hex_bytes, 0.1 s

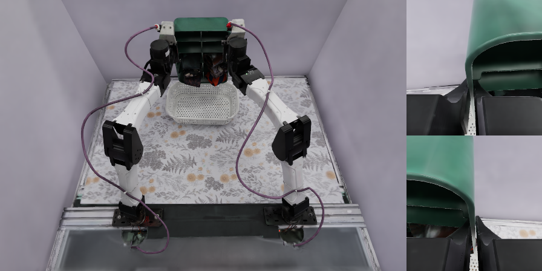R 95 591 778, -5 6 100, 100 -2 6, 3. L -135 593 786, 9 4 99, 100 0 -9, 3. Camera 943, -2 85 52, 100 2 0

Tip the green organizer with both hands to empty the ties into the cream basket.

7EC80481A80183F7F8FFF7E27FE8177FC84B805FFF
